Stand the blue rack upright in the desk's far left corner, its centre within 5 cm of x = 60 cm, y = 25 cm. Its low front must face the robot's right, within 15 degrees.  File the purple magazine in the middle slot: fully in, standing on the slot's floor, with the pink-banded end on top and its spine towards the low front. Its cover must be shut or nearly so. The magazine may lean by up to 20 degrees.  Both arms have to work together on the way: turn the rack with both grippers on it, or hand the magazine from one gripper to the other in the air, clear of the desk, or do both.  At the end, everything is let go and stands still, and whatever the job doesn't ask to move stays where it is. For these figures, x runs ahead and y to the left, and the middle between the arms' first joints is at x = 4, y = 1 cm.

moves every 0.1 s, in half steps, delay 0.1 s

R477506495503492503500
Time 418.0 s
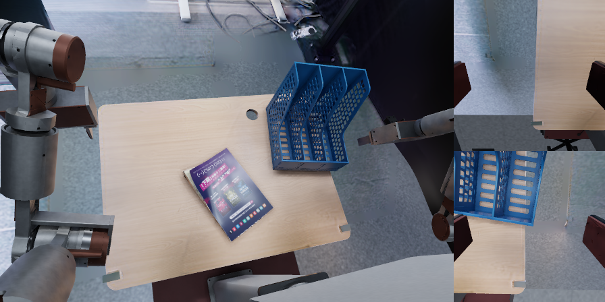C564 R651674349493597524597501522085e684659282 L441668326500600500597500523084e448646264

R447512488506482508500
R419518480510474512500
R399524475513466513500
R390526471515462516500
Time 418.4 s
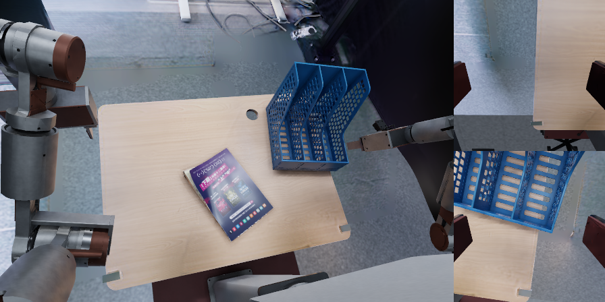C564 R640677346484594529593504537085e682661276 L441668326500600500597500523084e448646264

R386526468515462516500
R386526468515464516494
R384526468515462516494
R386526468515462516500e501504467
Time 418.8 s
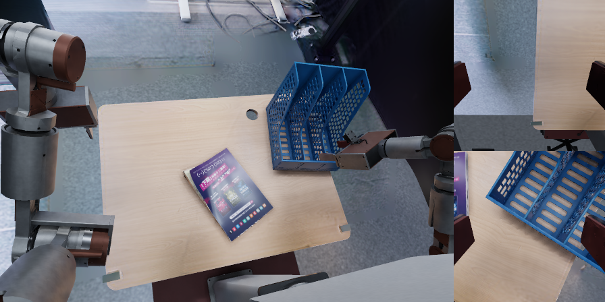C564 R616682340465588533578508562081e681664263 L441668326500600500597500523084e448646264

R386526468513464517500
R386528468513464515500
R388530469515464516500
R390536469513466515500
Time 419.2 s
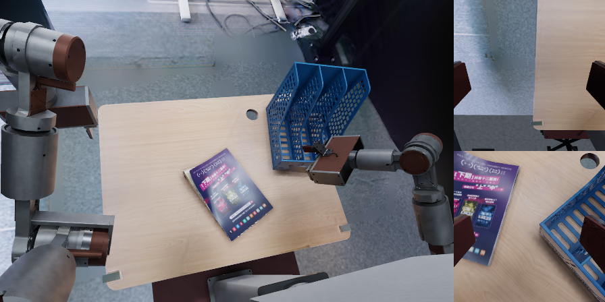C564 R592688334447579530556507582080e680664257 L441668326500600500597500523084e448646264

R392542469511468513500
R396546470511470513495
R398552471510472512495
R402554472510474512500
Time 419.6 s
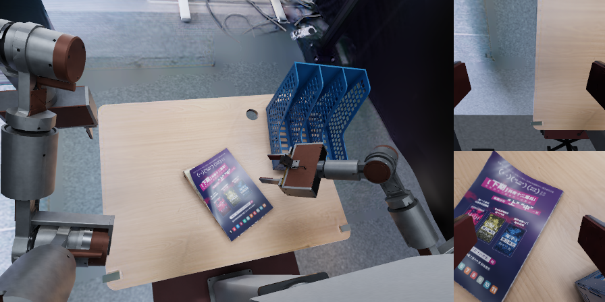C564 R569698328433571522534503594077e677665256 L441668326500600500597500523084e448646264

R406554473510476510500
R425544479506482508500
R442532483505486507500
R469514491503494505500
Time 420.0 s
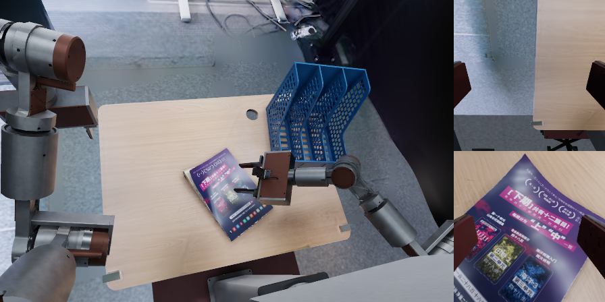C564 R552709323425565514518499598076e672665259 L441668326500600500597500523084e448646264

R490502498
R494500499
R494498499
R494498499
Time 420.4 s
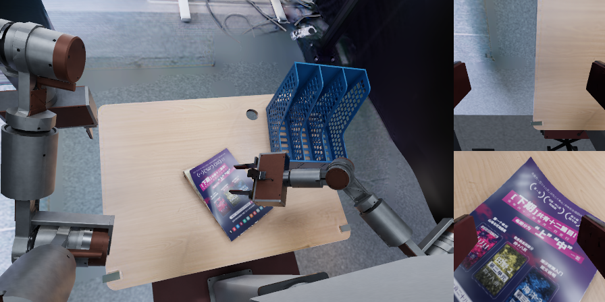C564 R550710322424564514517498599076e670665259 L441668326500600500597500523084e448646264

hold
hold
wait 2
R496520499
R494542501
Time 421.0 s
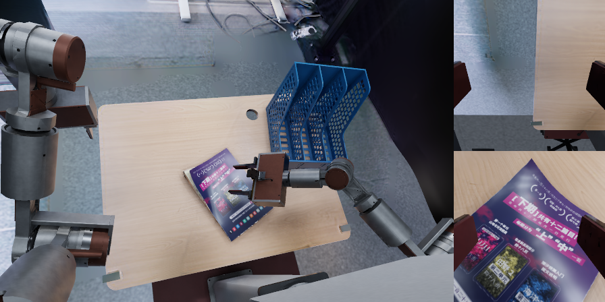C564 R549711322424564514517498599076e670666259 L441668326500600500597500523084e448646264

R494550501
R494554499498498500500
R496548499
R498538500
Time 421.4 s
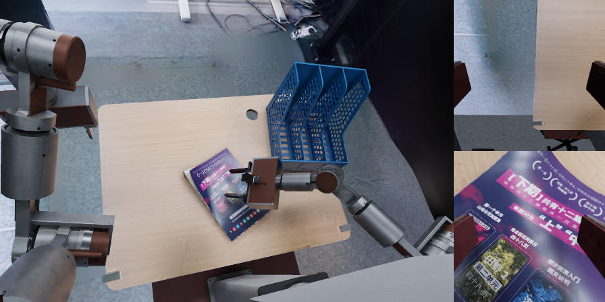C564 R548722322424564513516499599076e669666260 L441668326500600500597500523084e448646264

R500528500
R500518500
R500514500
R500514500
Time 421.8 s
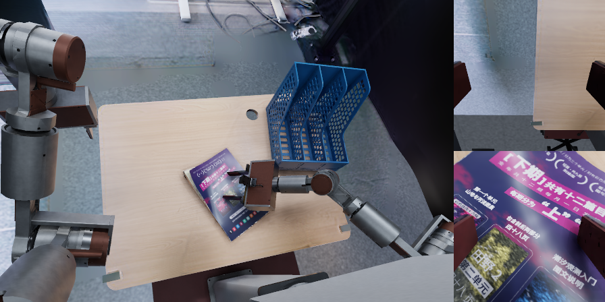C564 R548727322424564513516499599076e669666260 L441668326500600500597500523084e448646264

R520508492
R542502487
R553504483
R555504482
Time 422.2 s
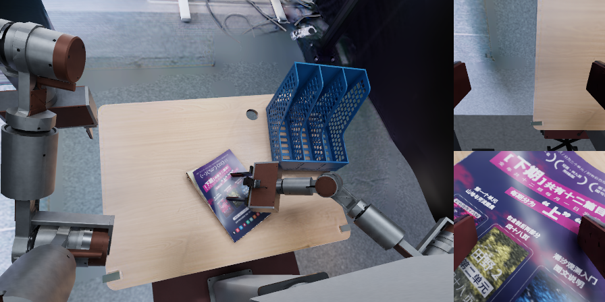C564 R552727321423563513516499599076e673665258 L441668326500600500597500523084e448646264

R557504482
R557504482
R557504482
R558504480
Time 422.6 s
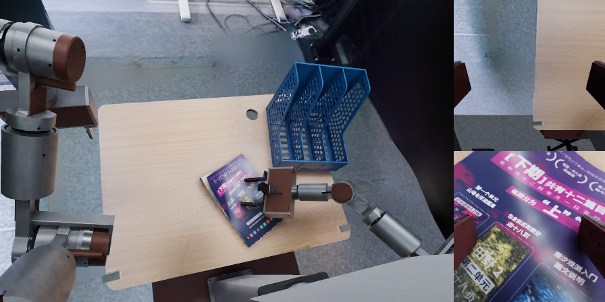C564 R564727317423563513516499599076e683664254 L441668326500600500597500523084e448646264

R556504478
R554504477
R553502475
R553504473
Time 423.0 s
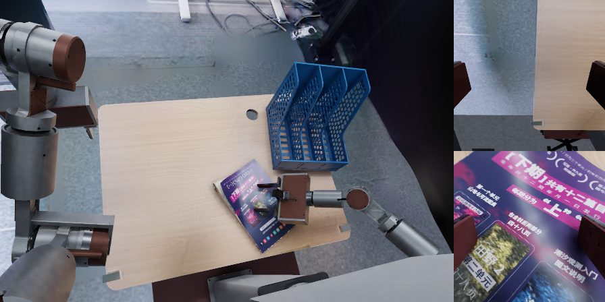C564 R576727313423563513516499599076e693662249 L441668326500600500597500523084e448646264

R552504471
R550504468
R549504466
R549502464
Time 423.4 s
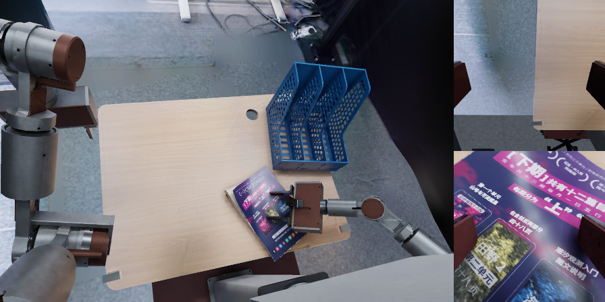C564 R586727306423563513516499599076e703658243 L441668326500600500597500523084e448646264

R546502461
R544502459
R544504459
R544504459
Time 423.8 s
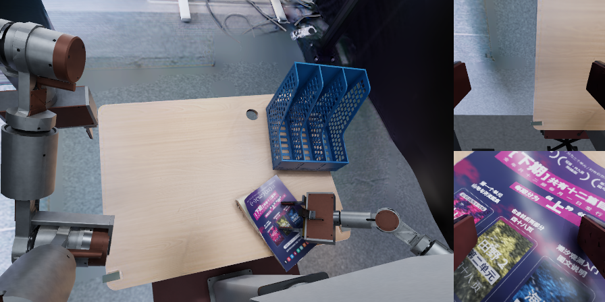C564 R596727298423563513516499599076e711653236 L441668326500600500597500523084e448646264

R542502458
R542502458
R542502460
R539502462
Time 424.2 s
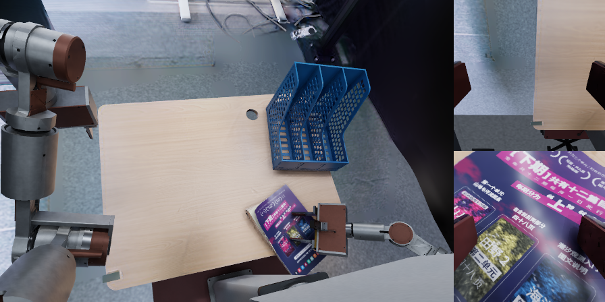C564 R604727290423563513516499599076e719647230 L441668326500600500597500523084e448646264

R523482479
R508462494
R502456498
R500456498
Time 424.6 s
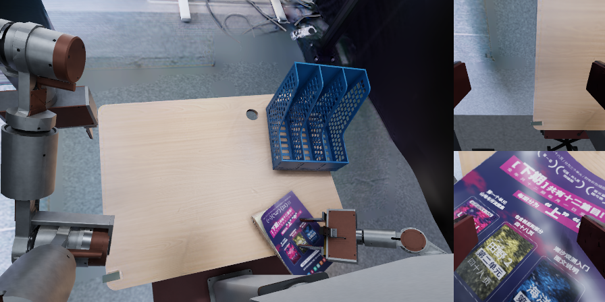C564 R608722286424564513516500599076e724643227 L441668326500600500597500523084e448646264

R500476500
R500494500
hold
hold
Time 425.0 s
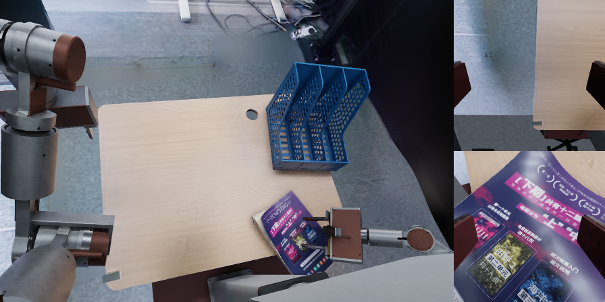C564 R608718286424564512516499599076e725641226 L441668326500600500597500523084e447645264

R501484523502512500500 L494494499500516500500
R500468545503522503500 L491486496500530500500
R501450570507532506500 L483478494500546500492
R501436588507542506500 L479474493500558502492
R501430597507546506493 L477472493500560502492
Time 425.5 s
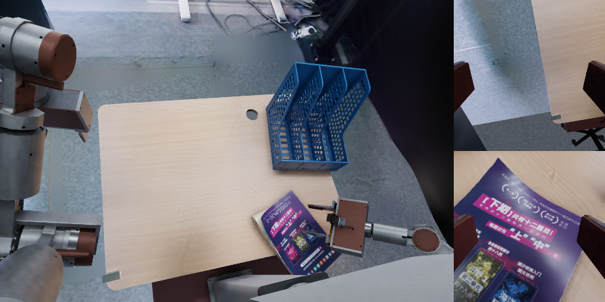C564 R609710298427561529535497594076e721641220 L439665325500600500600500495079e441643264

R501430597509546506493 L477472491500562500494
R501430595509546506494 L477472491500562500493
R501428597507546506500 L477472493500562502494e428460490
R500428598506546508495 L477472493500560502493e428456490
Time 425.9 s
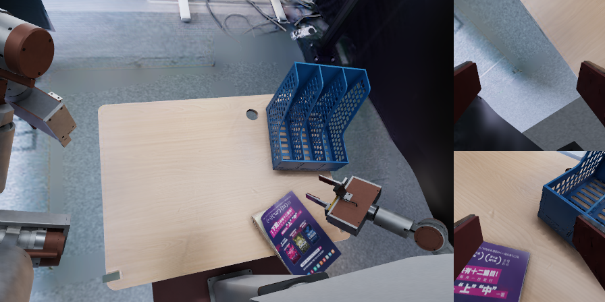C564 R610694319440556557566494575068e699645207 L435659323500600500586500448069e429637263

R500426600508548508500 L477472491498560502494
R500426598509548506495 L481478494500548500495
R501426597506548508500 L484482496500536500500
R500426598506548508495 L492490498500518500500
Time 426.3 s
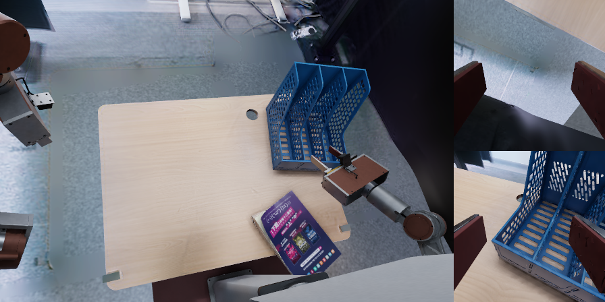C564 R611679340462549578588494546062e661648202 L431654322499600500558500418061e417630261

R498426598508548508500 Le483488494
R499428596508546508500e375488564 Le483488494
R499432594506542508500e451526591
R500464580506522499500
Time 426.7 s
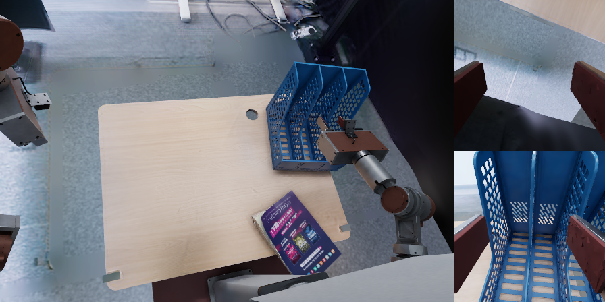C564 R612664361490544589599500511059e628645212 L430653322500600500554500416061e414627260

R498500563503506497500
R499506533e514522540
R500498508e521516515
hold
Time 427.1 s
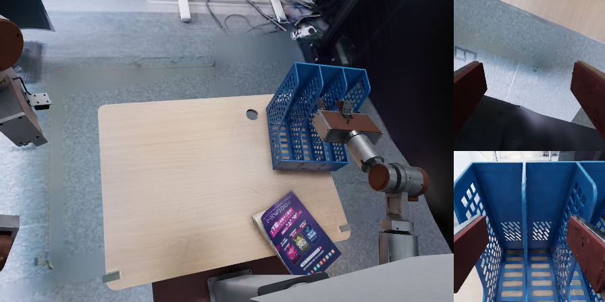C564 R612662371497542591600499504058e626650224 L430653322500600500554500416060e413627260

hold
hold
R493508521500500500494
R485516540500500500494
R485520550502500500492e530530560
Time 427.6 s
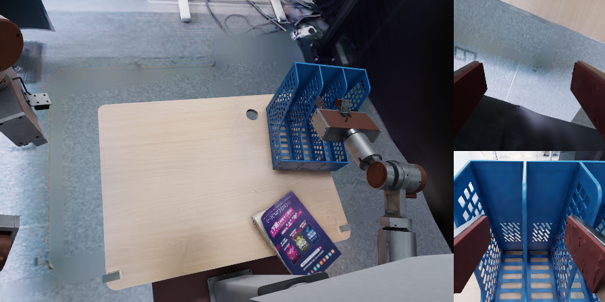C564 R611664374496542590600498505055e627652227 L430653322500600500554500416060e413627260

R485520556502498500494e546538570
R494520554500498498491
R497518549500500500492
R498516545500500500491e539522556
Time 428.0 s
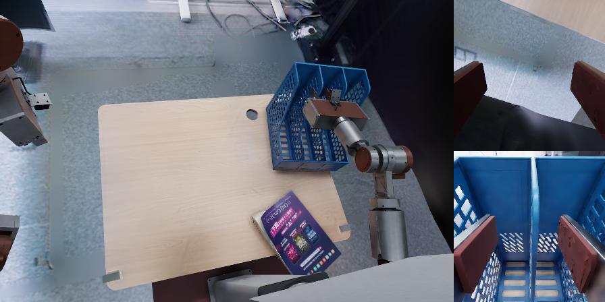C564 R608668385496542591600499505044e632657239 L430653322500600500554500416060e413627260

R499516541500500500492e548524558
R503510523501500496485
R501502506500500498488
R500500502500500500471e529510515
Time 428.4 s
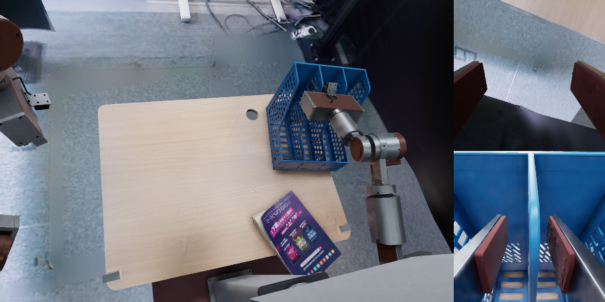C564 R609671392496542591600499505028e638660248 L430653322500600500554500416060e413627260

R500500502500500500474e537512519
R503500503500500498492
hold
hold
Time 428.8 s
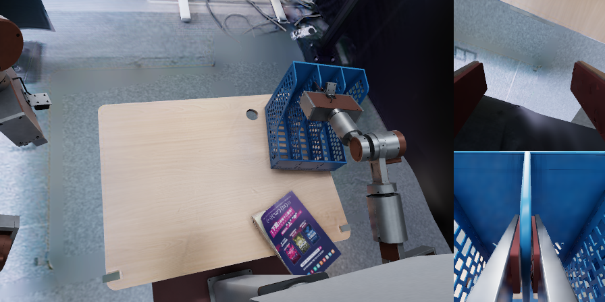C564 R608671392496542591600499505004e641661250 L430653322500600500554500416060e413627260

hold
hold
hold
hold
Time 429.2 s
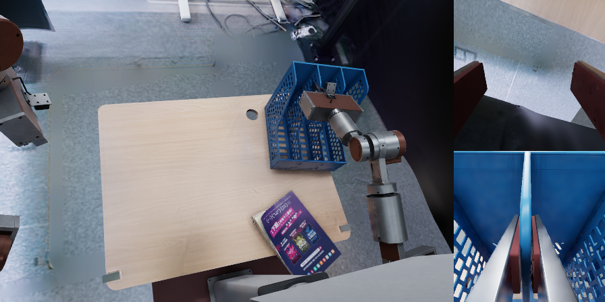C564 R608671392496542591600499505004e641661250 L430653322500600500554500416060e413627260

R502484500
R500466498
R498448500e515504526
R500438502e518506537
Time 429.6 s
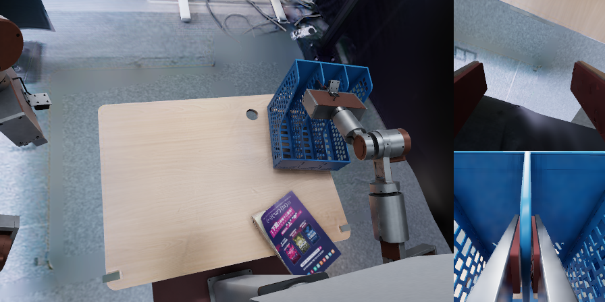C564 R608667392497543590600499504004e641661252 L430653322500600500554500416060e413627260

R502444502
R500456502
R500476500
R500492500e514504509
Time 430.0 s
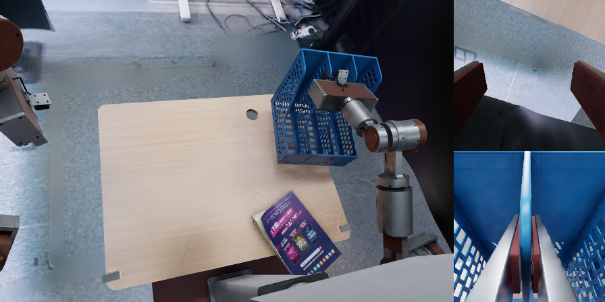C564 R609657392497542590600498504004e642662257 L430653322500600500554500416060e413627260

Re515504507
hold
hold
hold
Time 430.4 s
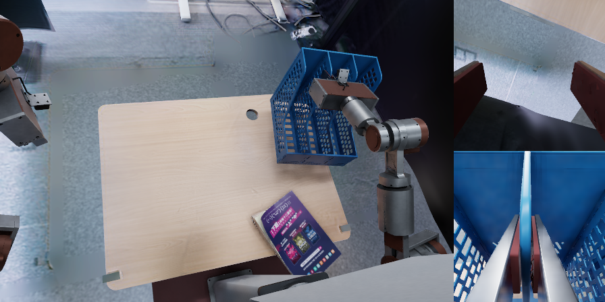C564 R608656392496543590600499505004e643662258 L430653322500600500554500416060e413627260

hold
hold
R473500492500490500496
R449500482500482500496
R424500473500472502496
